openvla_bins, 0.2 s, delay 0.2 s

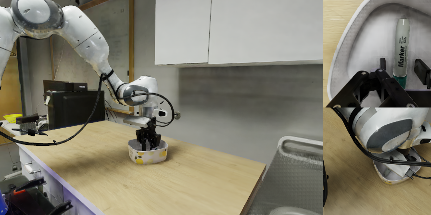R -66 206 845, -2 99 15, -78 -11 61, 46. Camera 361, 3 -99 -15

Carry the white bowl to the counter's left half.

120 118 145 124 150 130 145
